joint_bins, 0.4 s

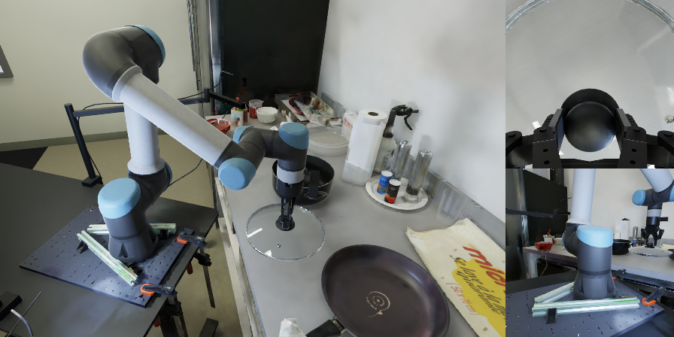R joints -243 -83 116 -122 -90 -4, 338 -362 128, 0 1 -100, -86 -51 0, 42. Camera -227 -762 746, 61 58 -54, 69 -72 0

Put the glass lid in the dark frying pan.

128 129 128 128 128 128 7
